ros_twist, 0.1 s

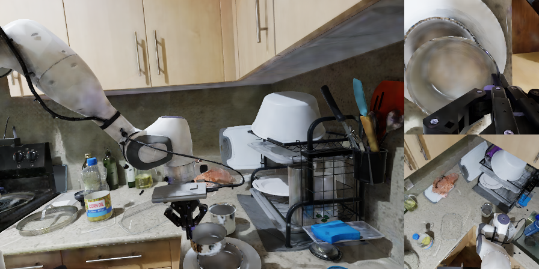R 446 -171 99, 4 -3 -100, -67 74 -5, 3. Camera 88 -642 457, 68 73 -12, 72 -69 -8

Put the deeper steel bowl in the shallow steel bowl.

twist: {linear: {x: -0.006, y: -0.040, z: -0.009}, angular: {x: 0.01, y: -0.02, z: 0.15}}
gripper: {position: 0.000}
